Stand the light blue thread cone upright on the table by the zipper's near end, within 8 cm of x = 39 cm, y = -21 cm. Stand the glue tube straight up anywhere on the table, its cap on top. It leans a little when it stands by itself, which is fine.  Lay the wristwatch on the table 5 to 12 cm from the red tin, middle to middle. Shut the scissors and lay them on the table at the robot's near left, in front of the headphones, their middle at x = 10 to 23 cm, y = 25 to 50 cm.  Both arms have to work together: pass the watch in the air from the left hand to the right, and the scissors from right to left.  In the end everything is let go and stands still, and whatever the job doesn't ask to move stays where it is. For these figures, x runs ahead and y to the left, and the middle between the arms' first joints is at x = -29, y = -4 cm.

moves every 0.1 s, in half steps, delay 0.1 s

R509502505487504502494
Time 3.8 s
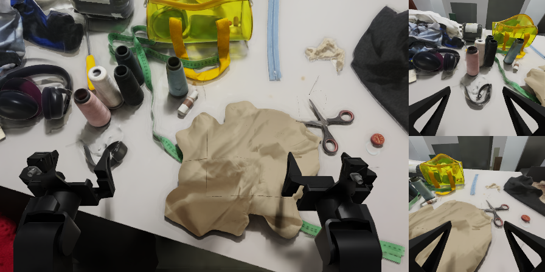C569 R550633293500540592600503499098e560642179 L438633297502539592600498499099e425642180

R517502510475508504494
R528488523471512506483
R535486527468514507487
R537492528464514507481
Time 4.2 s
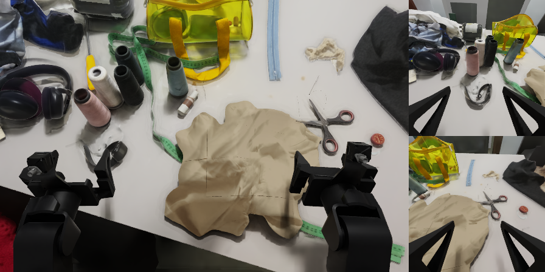C569 R555634295504563578599506490077e560641189 L438633297502539592600498499099e425642180

R540498527459516507488
R542498531458516508481
R542498531458516508488
R546502529456516505481
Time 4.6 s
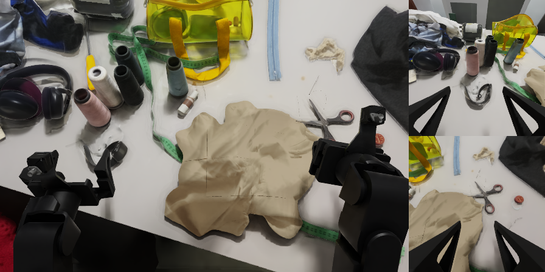C569 R560634298505583556598507480055e569634205 L438633297502539592600498499099e425642180

R547504527456516505488
R573520510441510487481e789232635
R579538499429518491488e689242629
R584550498433522492485e604304599
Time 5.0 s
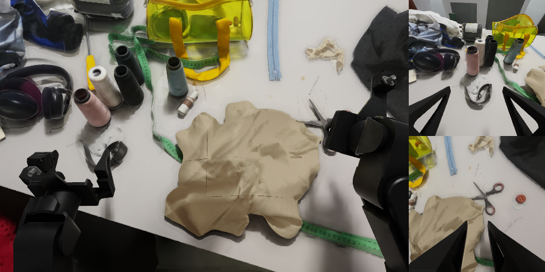C569 R561632304497593536596513474030e596611223 L438633297502539592600498499099e425642180

R589548503447522488492e549370567
R567548511473514487495
R511560504487504499500
R489568496492500502500
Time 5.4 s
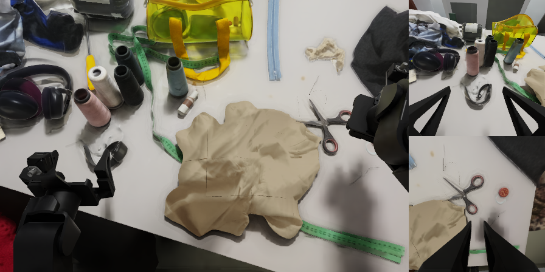C569 R574641306505599514592501462022e606591234 L438633297502539592600498499099e425642180

R490568490495500501500e492506507
R494556490e499494506
R506542494497498494500
R510522503
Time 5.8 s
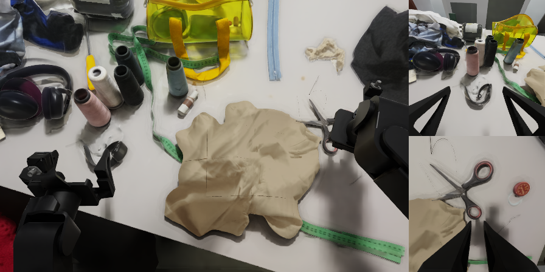C569 R572651305504599512593501462022e604593235 L438633297502539592600498499099e425642180

R503524502
R497518498e500494504
R494514494e500494504
R498506496
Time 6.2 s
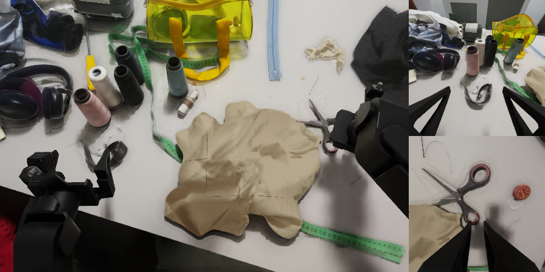C569 R572654304504599510592500462022e604593235 L438633297502539592600498499099e425642180

R500496504
R500496504
R500496504
R499498502
R499500502
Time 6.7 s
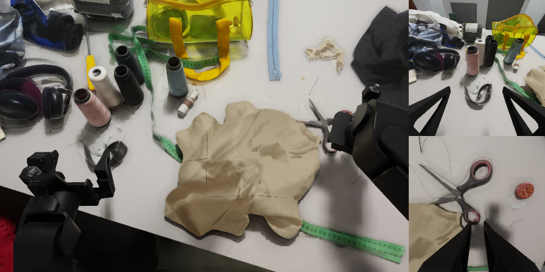C569 R572654305504599511592500462022e604593235 L438633297502539592600498499099e425642180

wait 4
R500508500
R502514501
R504522498
R502524497
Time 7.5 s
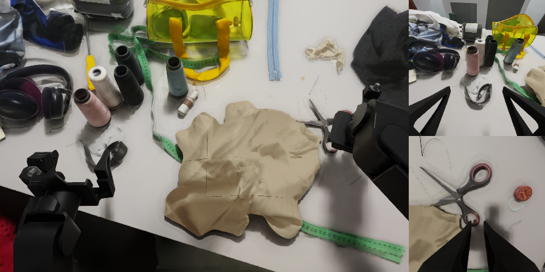C569 R574654306505599513592500462022e604593235 L438633297502539592600498499099e425642180

R496526495496500502500e498498503
R493528492e498498503
R501526491
R502514501
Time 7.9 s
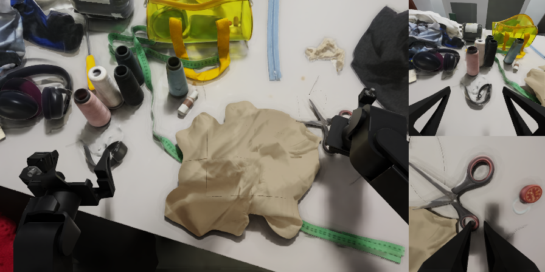C569 R574658305505599512593499463022e603593236 L438633297502539592600498499099e425642180

R498512499
R493510496
R491508495
R493506496
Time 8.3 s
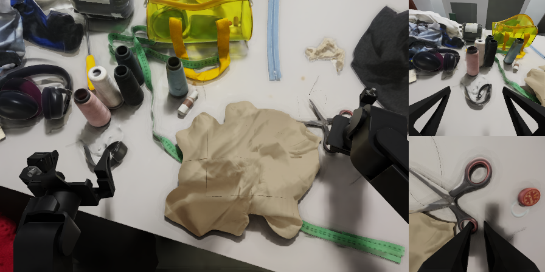C569 R574659306506599512593499462022e603593236 L438633297502539592600498499099e425642180

R493506496
R493508496
R494504499499498502477
R497504498499498502477
R499502497500500500490
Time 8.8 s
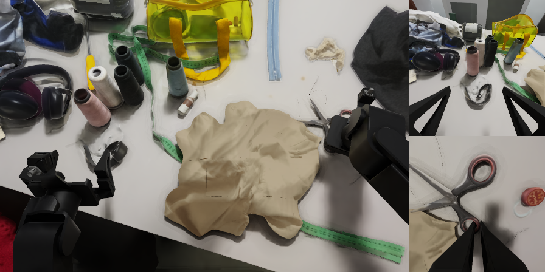C569 R574659306505599512593500463008e603593236 L438633297502539592600498499099e425642180

R499502497500500500493
R499502497500500500493
R499502497500500500493
R499502497
R499502497
R499502497
R499502497
R502504497
R502504497
R502504497
R502502497
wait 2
R494478499504494509493
R487452499508490518493
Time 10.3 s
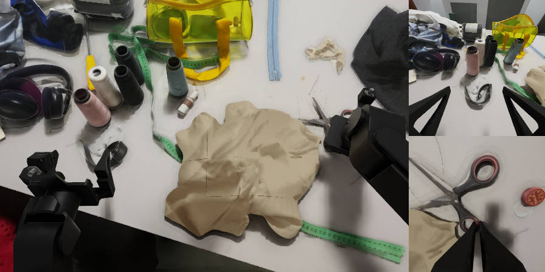C569 R573659305503599512593502464008e604593234 L438633297502539592600498499099e425642180

R478422501516488525493
R474398513523488527493
R455390513528484532493
R445396507525482533493
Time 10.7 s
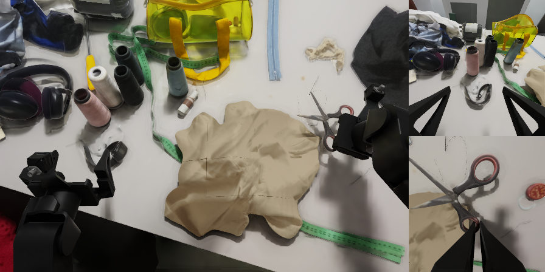C569 R567646304482596520594523474008e609592229 L438633297502539592600498499099e425642180

R440398504525484533493 L516484500503512495500
R439396506526484531493 L532468500508524491500
R435404504526484531493 L537448500511532493500
R432414502525484533493 L541434501512536491500
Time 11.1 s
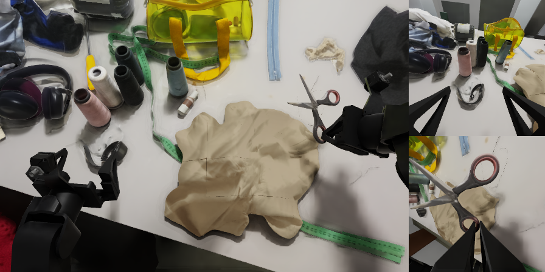C569 R554631303458586530588547489008e612594224 L444631296518537591598490484099e422641182

R422432499525484533493 L548424505516538488500
R410444499525484533493 L555420504519542488500
R395456495524482535493 L559430502517544487500
R393464494524482535493 L558436503516542488500
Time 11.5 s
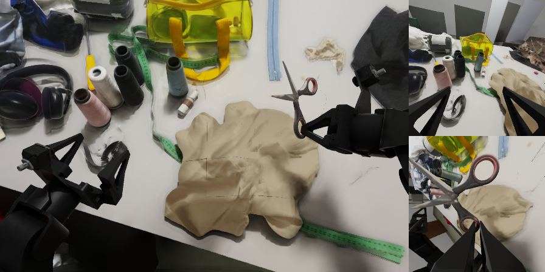C569 R535622302434567536573567509008e607602221 L458614296552521583585482451099e414638189

R397468494521482535493e447564500 L560448504513542489500
R399468495519484534493e440564500 L563458506511542488500
R403468500521486535493 L561464507511540488500
R411472502522486534493 L561468507510542487500
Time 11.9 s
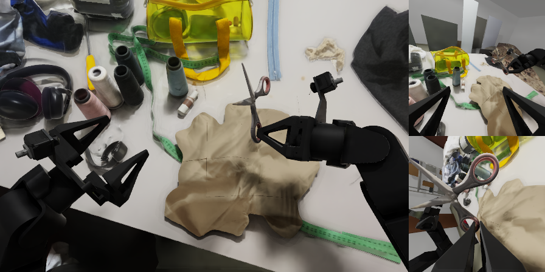C569 R514618299416543534553580529008e597614220 L472603295577506563563480425099e410635201

R428478505518486533493 L555474509510542487500
R434484506516486532493 L549478512510540487500
R447486508519488532493 L540484511507540488500
R453488510516488532493 L535490511509542489500
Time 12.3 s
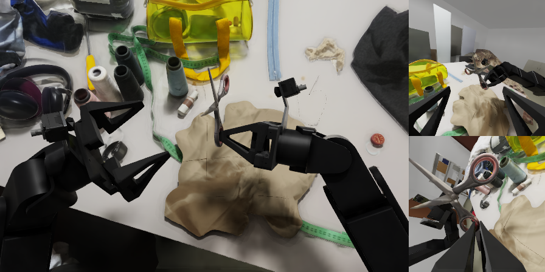C569 R501615297406521527532584544008e589620220 L483596293592492539538482409099e408631213

R463492511514488531493 L526494515509540489500
R469492514516490532493 L522498517506538490500
R477494517514490529493e446522513 L518502517505536491495
R479498516510490527493 L516502516503534490495
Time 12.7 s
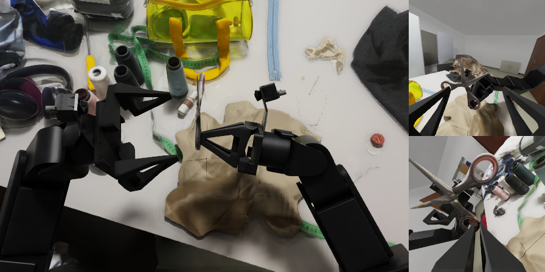C569 R493613296402497517508582557008e580625221 L489592292598480509507490401097e408625226

R492496518506498517493 L508506518500516496500
R501500519 L503512518
R508492514 L500508504
R506490513 L501506503
